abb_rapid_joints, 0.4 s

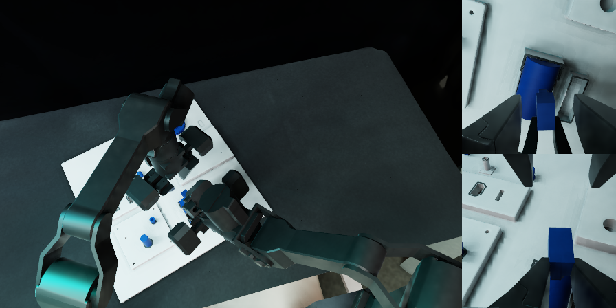R joints 44 92 38 19 8 5, 317 26 86, 68 48 -55, 58 -82 1, 9. L joints -29 120 111 -81 1 -64, 349 49 124, -1 -2 -100, 58 -82 1, 28. Camera 20 -1 807, 47 -10 -88, -23 -97 -2
T_ROB_R: MoveAbsJ [44.5,91.6,38.4,19.3,7.8,4.9], vmax, fine, tool0;
T_ROB_R: g_MoveTo 8.7;
T_ROB_L: MoveAbsJ [-29.4,120.1,110.7,-80.6,1.4,-64.4], vmax, fine, tool0;
T_ROB_L: g_MoveTo 27.6;

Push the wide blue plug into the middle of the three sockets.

T_ROB_R: g_MoveTo 0.0;
T_ROB_L: MoveAbsJ [-30.1,119.7,107.3,-77.9,1.2,-64.9], vmax, fine, tool0;
T_ROB_L: g_MoveTo 28.1;
